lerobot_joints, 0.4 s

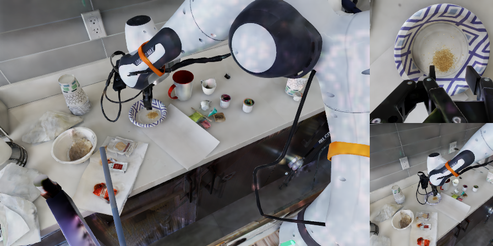R joints 23 35 -1 -102 -1 140 131, 627 251 80, 4 2 -100, 94 -33 4, 46. Camera -22 374 747, 58 -25 -78, -39 -92 0
{"j1.pos": 22.8, "j2.pos": 34.6, "j3.pos": -1.1, "j4.pos": -101.6, "j5.pos": -0.7, "j6.pos": 139.5, "j7.pos": 131.0, "grip.pos": 52}

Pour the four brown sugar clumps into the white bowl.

{"j1.pos": 22.0, "j2.pos": 40.0, "j3.pos": -0.8, "j4.pos": -98.7, "j5.pos": -0.4, "j6.pos": 139.8, "j7.pos": 129.3, "grip.pos": 52}
